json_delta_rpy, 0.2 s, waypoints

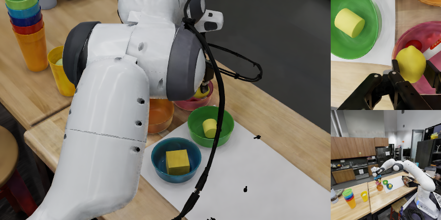R 661 246 71, -6 -28 -96, 26 92 -29, 41. Camera -161 -266 965, 56 42 -71, 60 -80 0

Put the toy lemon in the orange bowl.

{"arm": {"position": {"x": -8.0, "y": 0.0, "z": 45.4}, "rotation": {"roll": 1.5, "pitch": 0.3, "yaw": 0.0}, "grip": 0.01}}
